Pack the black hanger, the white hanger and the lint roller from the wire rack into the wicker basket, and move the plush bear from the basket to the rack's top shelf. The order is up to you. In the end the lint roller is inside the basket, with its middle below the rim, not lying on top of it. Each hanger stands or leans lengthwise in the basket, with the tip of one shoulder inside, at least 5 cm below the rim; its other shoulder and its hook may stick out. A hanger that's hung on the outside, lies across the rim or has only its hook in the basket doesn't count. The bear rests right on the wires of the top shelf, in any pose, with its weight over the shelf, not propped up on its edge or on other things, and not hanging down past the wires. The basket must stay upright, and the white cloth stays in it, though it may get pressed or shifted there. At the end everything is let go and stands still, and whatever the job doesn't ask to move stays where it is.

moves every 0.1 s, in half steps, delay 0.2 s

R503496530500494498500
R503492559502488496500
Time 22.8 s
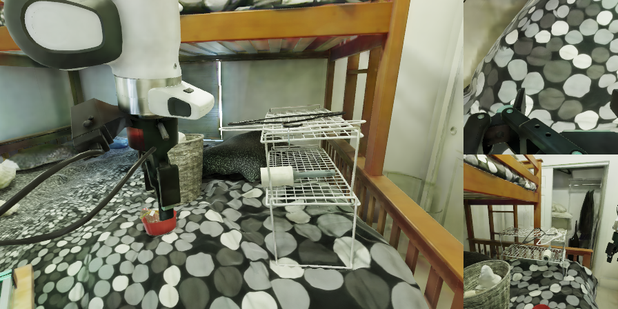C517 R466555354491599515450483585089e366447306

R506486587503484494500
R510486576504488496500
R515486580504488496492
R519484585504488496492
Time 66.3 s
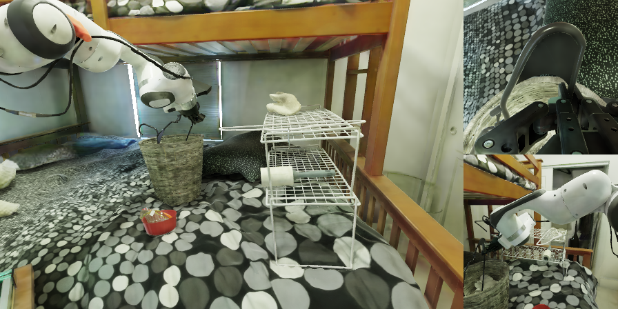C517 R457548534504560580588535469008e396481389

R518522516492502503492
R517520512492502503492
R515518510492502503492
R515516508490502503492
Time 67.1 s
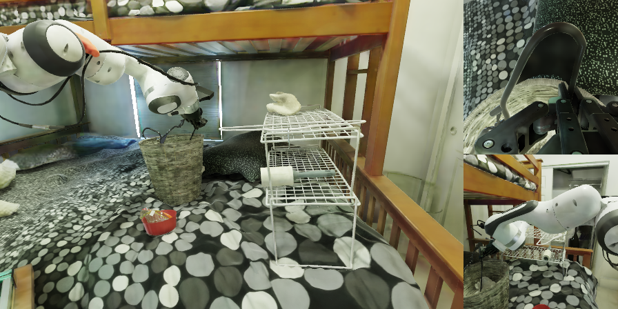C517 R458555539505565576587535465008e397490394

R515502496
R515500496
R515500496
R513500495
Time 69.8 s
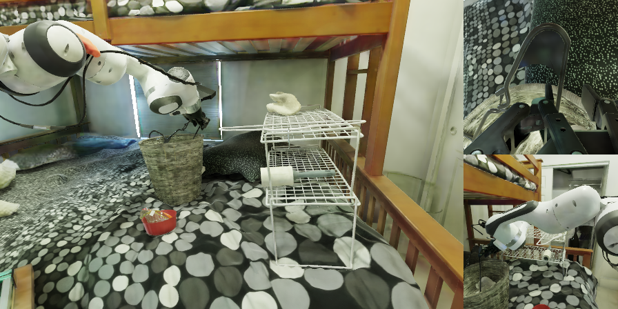C517 R462552538508562578587534464036e397488393

R485438365501480488500
R487454368498478486500
R483476399497484492500
R485484402495480489500
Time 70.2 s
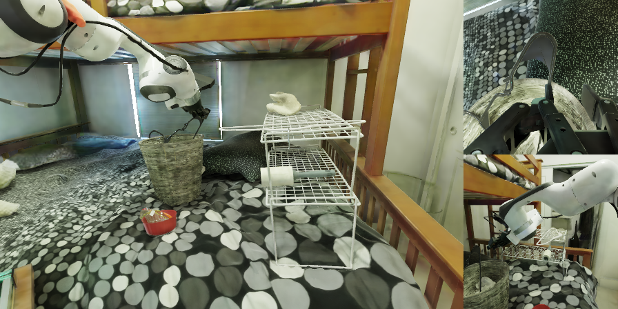C517 R463540524508557582591530471036e397473382

R489486402492476485500
R494484395492472483500
R499478387490470481500
R501474381490468479500
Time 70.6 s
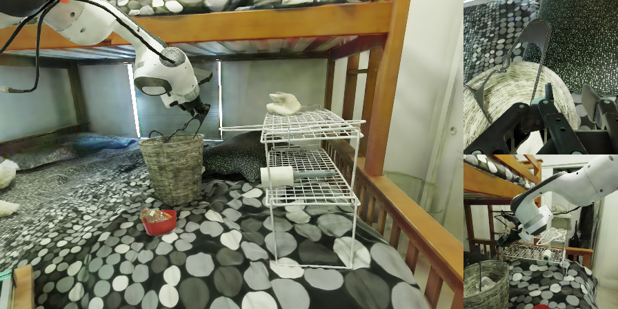C517 R464537512507558581595520478036e397463373

R501474381488468479500
R501474381486468478500
R503476382486466478500
R500480393486470482500
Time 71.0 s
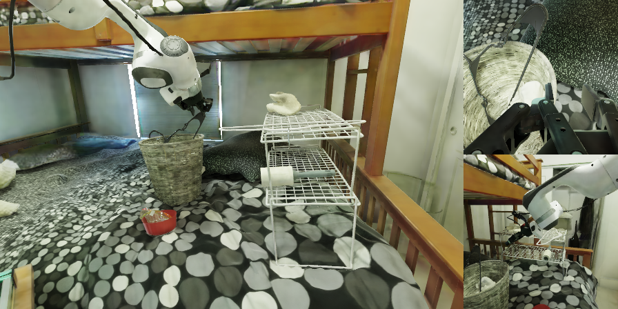C517 R466533498504561579599507489036e397456363

R506482394484466480500
R510482392481464476500
R506488414484472482500
R509488419482470482500
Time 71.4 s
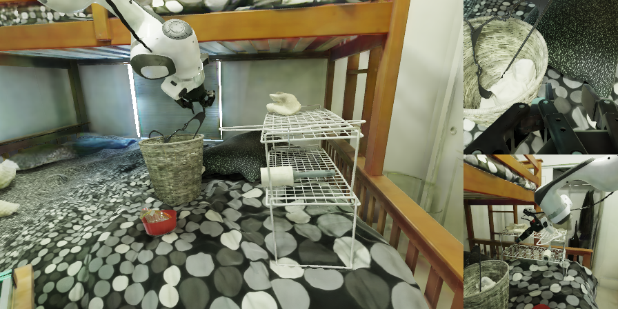C517 R469529485502565576600493504036e397451353

R511490421478468479500
R521490424472464477500
R526490426469464474500
R531490437467464474500
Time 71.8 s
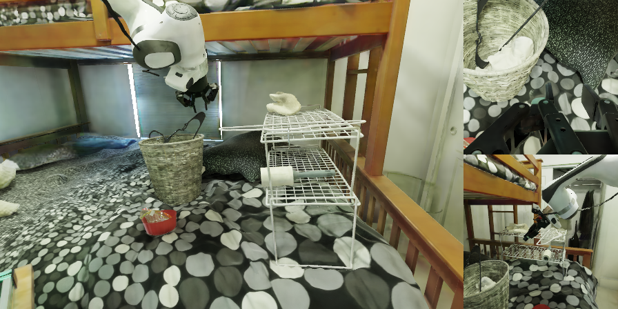C517 R471526476500572570596481520036e396449347

R536488450465464474500
R540490462462464476500
R544492471460466475500
R551498478459468473500
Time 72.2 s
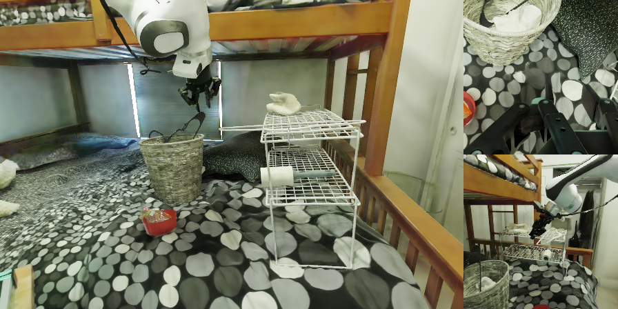C517 R475524468500581558587472541036e397448344

R556502482459470473500
R558506482457470473500
R560504483457470471500
R563502481457470471500
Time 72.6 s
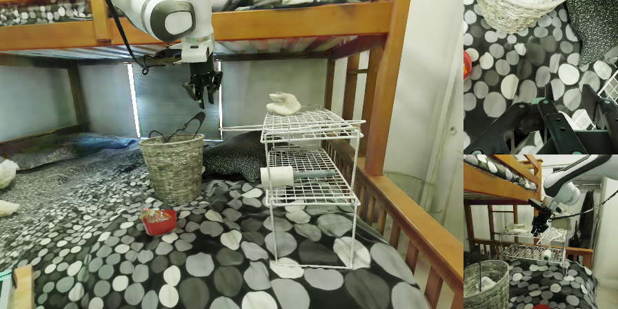C517 R478522465503590544574468560036e398449347

R563500481457470471500
R563498479455470471500
R563496479455472469500
R563494479455472469500
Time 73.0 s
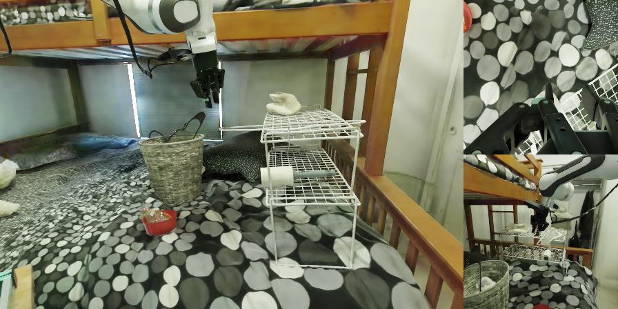C517 R484522463511595528557471576036e400452353

R561494479455472469500
R559492478457474471500
R555492478461476473500
R551492478466480476500
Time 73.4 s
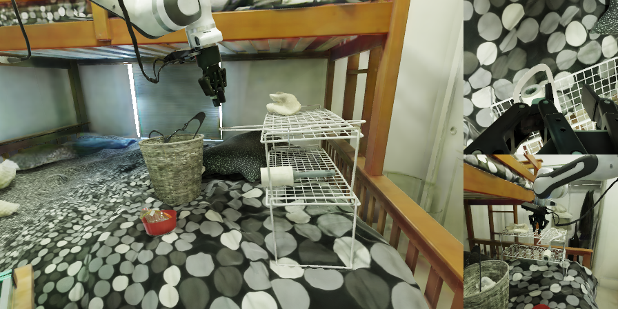C517 R490521462522597514540478589036e401454358

R540494480474490483500
R537492478476492485500
R537492478476492485500
R539490476476490483500
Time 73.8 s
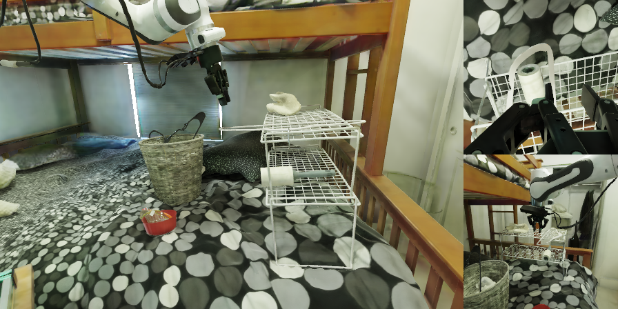C517 R494521461531595506527486595036e401456361

R539490476474490483500
R535492478477492485500
R528492481481498490500
R522494482487502492500
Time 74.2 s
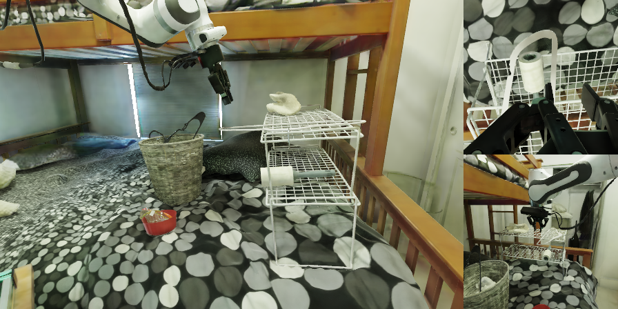C517 R497520460536593501520491598036e401457363

R520492482489504495500
R520492480489504495500
R520492480489504495500
R518496486491502495500
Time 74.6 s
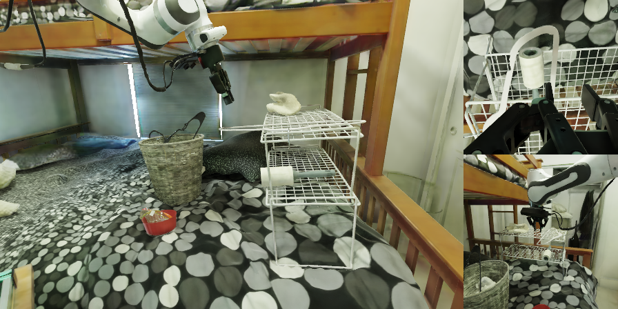C517 R498520460538592499518493598036e401458364

R511498493494502497500
R504500498
hold
hold
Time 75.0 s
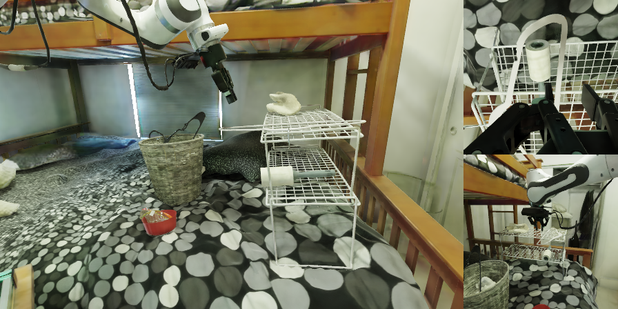C517 R500519458540592495519497598036e401459365

hold
hold
hold
R516526500
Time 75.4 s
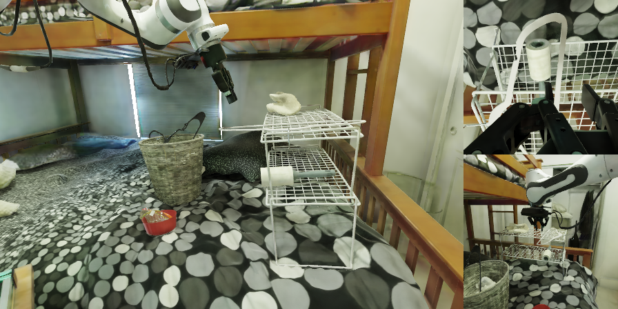C517 R500519458540591494519498598036e402459366

R534550500
R546568501
R554582506504496500500
R549580510506496501500
R539574510508496501500
R523554511508498503500
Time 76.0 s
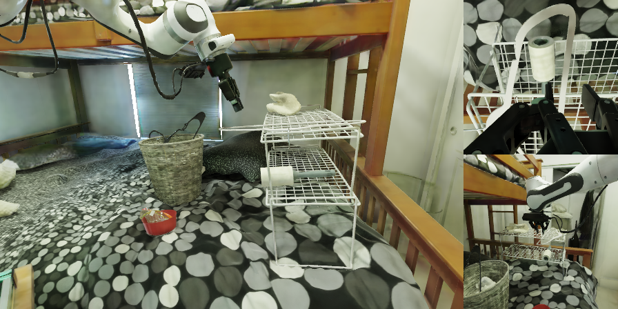C517 R506527457541591491520500598036e404462368

R515544510510498503500
R509538509509498505500
R509534509509498505500
R507534507509498505500
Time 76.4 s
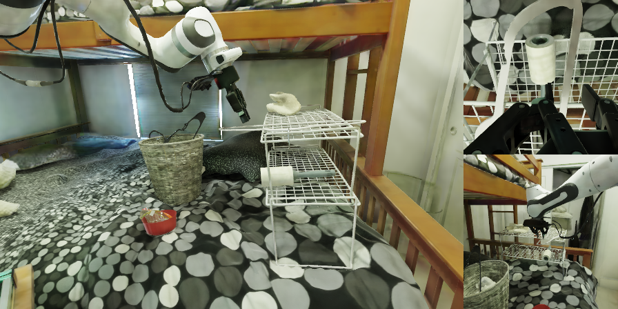C517 R511535457542590491520501598036e406465371

R507532507510496503500
R507532509510496503500
R505532507510498503500
R505532507509498505500
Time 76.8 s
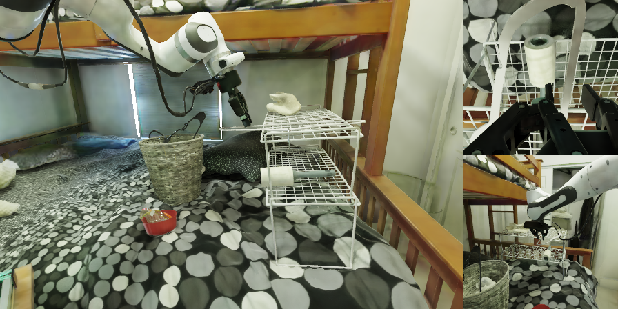C517 R512538457542590491520501598036e407466372

R503526506509498505500
R501520506509498505500
R499516508509498505500
R497512508509498505500
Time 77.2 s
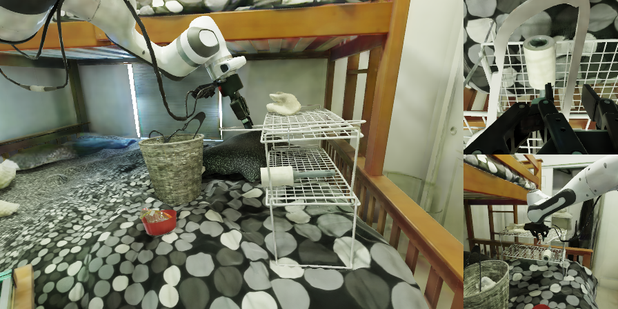C517 R513541457542590491519501598036e408467373

R497512510510498503500
R497512510510498503500
R497512506508498503500
R496508502506498503500
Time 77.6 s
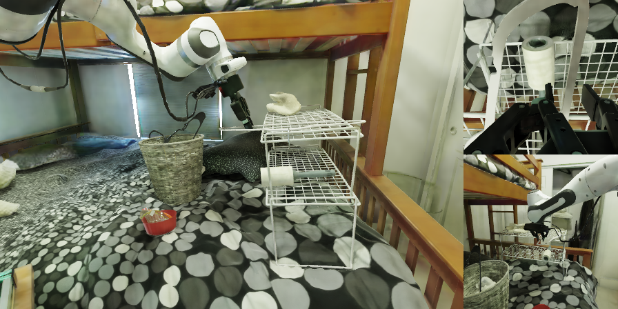C517 R514541457542591492519500598036e408467373

R494504499
R492498499
R492496497
R492494497
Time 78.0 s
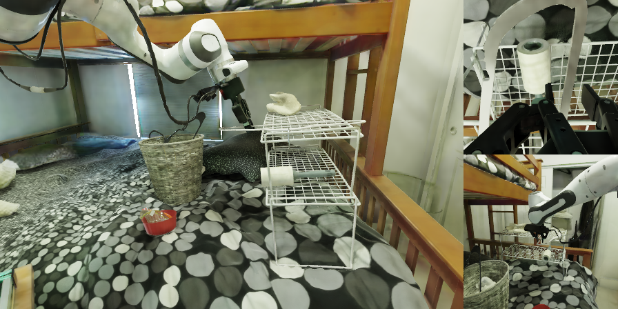C517 R514543458541591495519497598036e408467372

R494494497
R498496498
hold
hold
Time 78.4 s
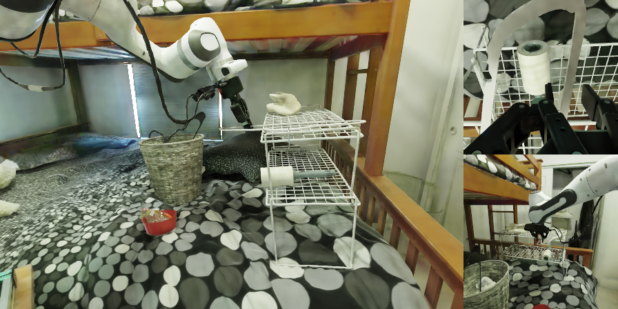C517 R513542458540591495518497598036e408466372

hold
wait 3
R502500500500500500464
R502500500500500500464
R502500500500500500467
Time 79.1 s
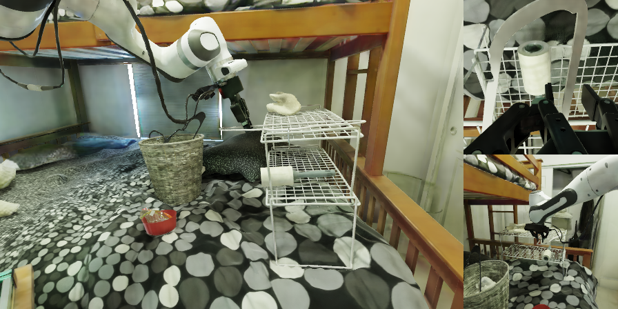C517 R513542458540591495518497598034e408466371

R502500500500500500477
R502500500500500500487
R502500500500500500490
R502500500500500500490
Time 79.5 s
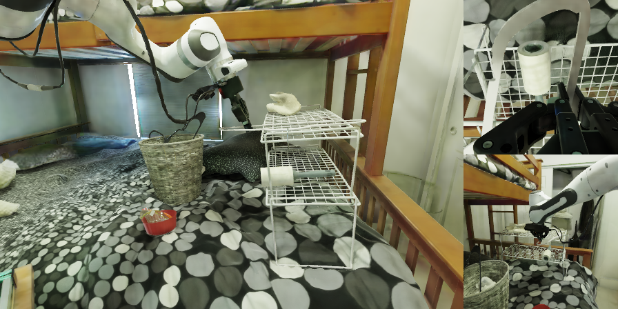C517 R513542458540591495518497598010e408466371

R502500500500500500490
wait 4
R496458500
R490416499
R480376496502500502490
R469352490501500506490
R443350486508498517490
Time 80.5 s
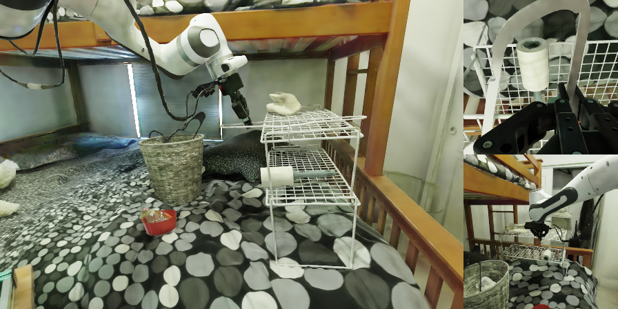C517 R513538458541591496518496598010e407465370

R421360485515494526490
R404376481522492535490
R396386476526490539490
R394394472527488543490
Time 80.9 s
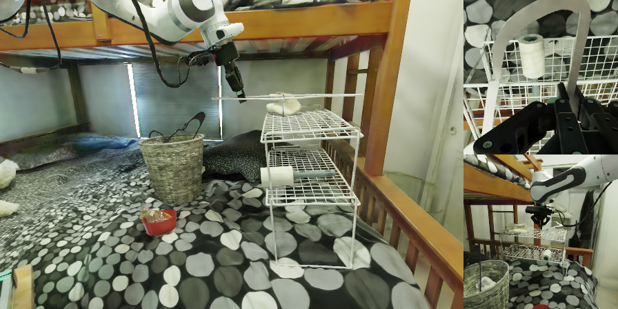C517 R506516457534594503516491598010e405460364

R393400470527488543490
R391404470527488545490
R391406470527488543490
R390408472529488544490
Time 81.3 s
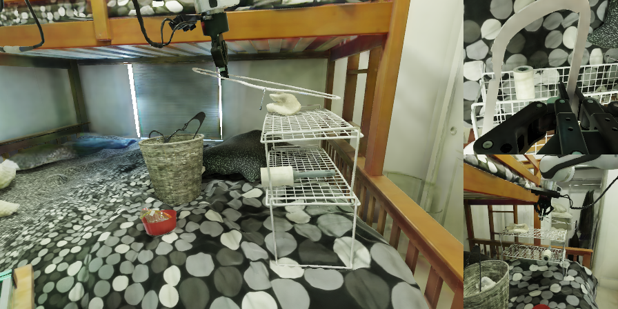C517 R492499455513597520514479597010e403453354

R390408472529490544490
R394414476529492546490
R396420478527492545490
R401430485527496547490
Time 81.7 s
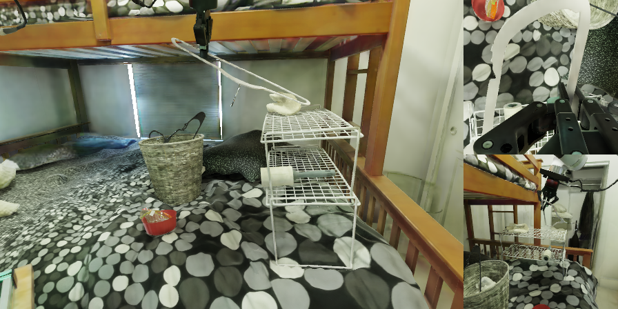C517 R477484452490593536514465593010e401450346

R407438489527498547490
R414448498525502547490
R419456503523506549490
R426466510520510551490
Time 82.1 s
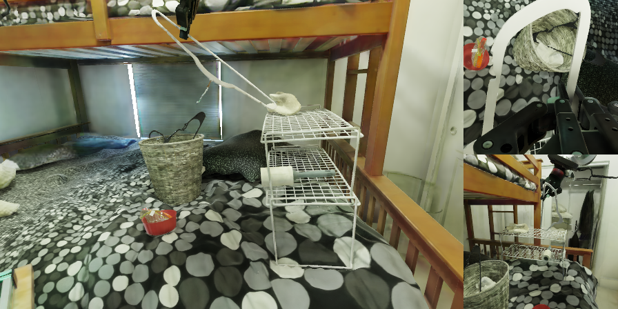C517 R464471452469581551520454586010e400448340

R430472512520514553490
R439482519518518554490
R449488526516522554490
R458498534514526554490
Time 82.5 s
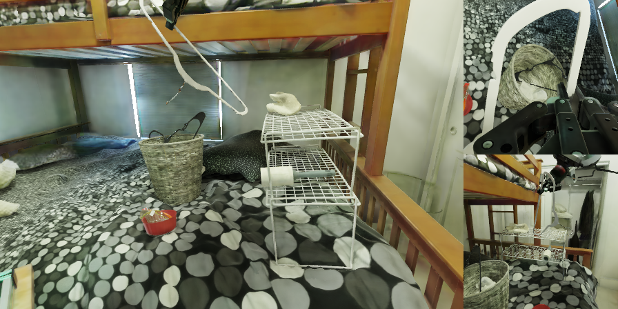C517 R454464455454564562533448579010e398446336

R463504540512528554490
R463506542512530554490
R463506544512530556490
R461506542512528556490
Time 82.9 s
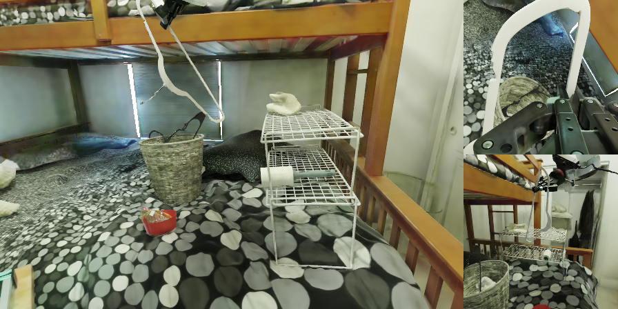C517 R450463461447544572552450569010e396446333

R461506540512528556490
R463506540510526555490
R463506540510526555490
R464504536510524553490
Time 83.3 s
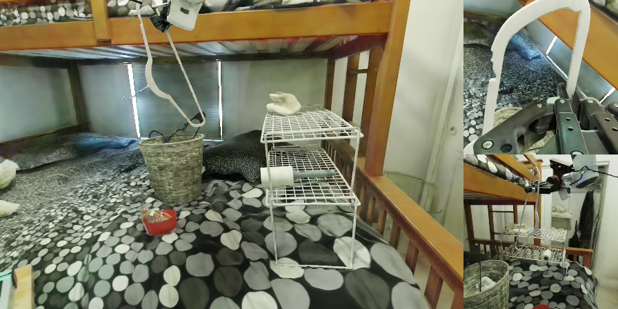C517 R446463469449523583571458556010e394445331

R466504530509522549490
R471502525505518541490
R479502512503512528490
R481500508501510524490
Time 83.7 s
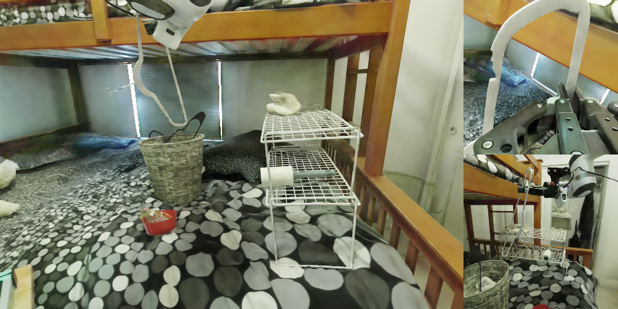C517 R443464476455505589585473545010e392445330

R485498508502508522490
R483498510504508523490
R483500512504508523490
R480502514504508523490
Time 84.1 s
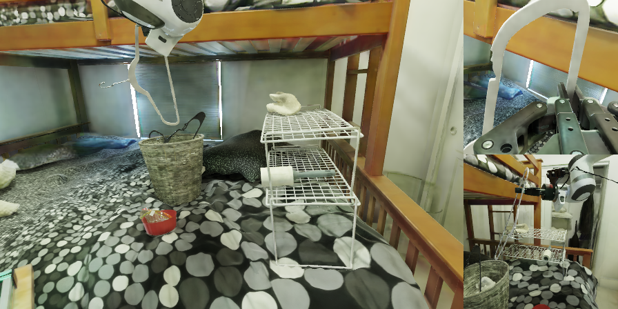C517 R441464479459498591590480540010e391444330

R483502512504508519490
R485502508502506514490
R488500503499504510490
R490500499499502506490
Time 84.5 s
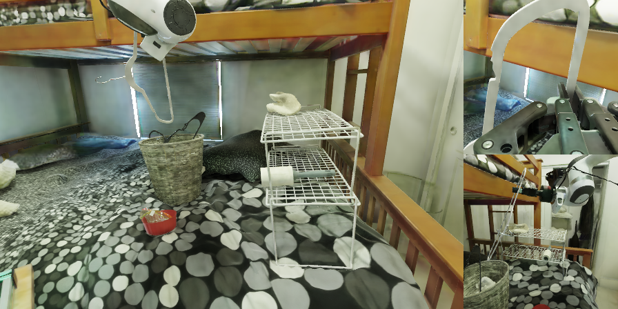C517 R440464481463492593593487536010e391444330

R490498497
R490498497
R490498497
R490498497
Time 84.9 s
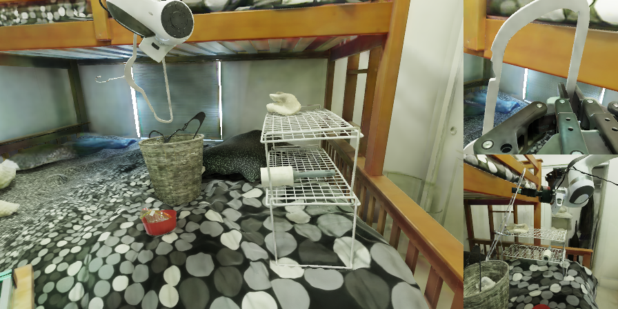C517 R440464482464492593593488535010e391444330

R492498497
R496498498
hold
hold
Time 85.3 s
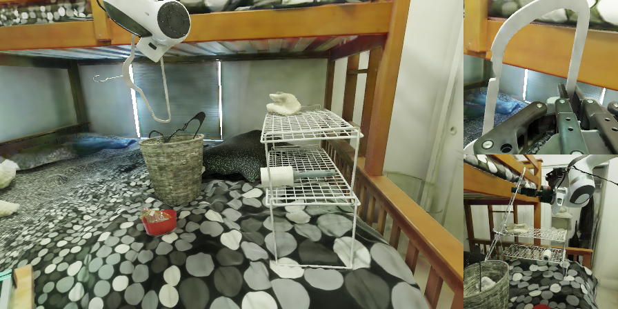C517 R438464482465491593593489534010e390444329

hold
hold
hold
hold
hold
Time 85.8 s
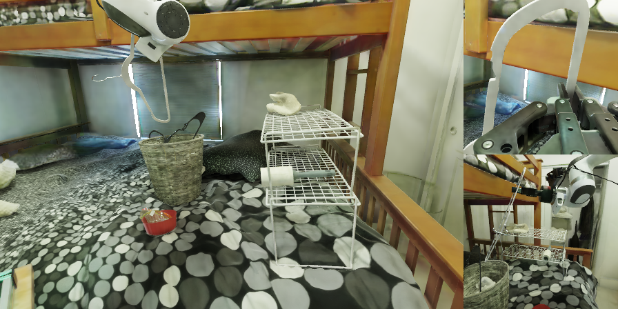C517 R438464481465491593593490534010e390444328

hold
hold
R510524517493504505490
R520548532489510511490
R529572548484514514490
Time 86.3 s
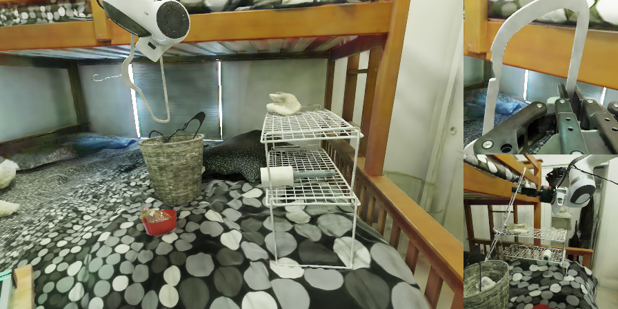C517 R438464481465491593594491534010e390444329

R521562543487510511490
R523566549487510511490
R528566553485514512490
R533570562484516514490
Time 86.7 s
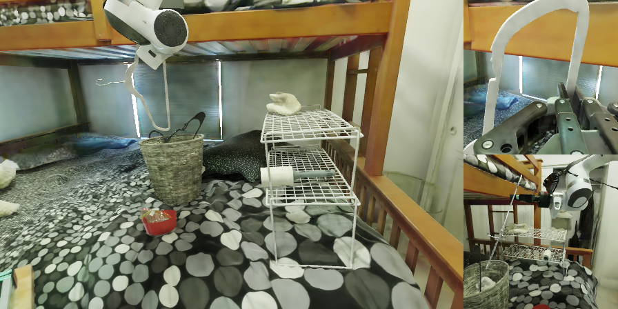C517 R441473485471496595596499529010e391445332

R526550553489512511490
R528552557487512511490
R533558560487514513490
R539566565484516516490
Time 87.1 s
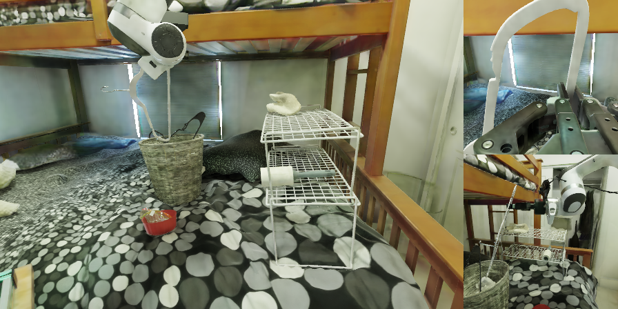C517 R444483490477501597597507523010e392446337

R530552556489512511490
R532558560487512511490
R535562562487514513490
R539570567484518514490
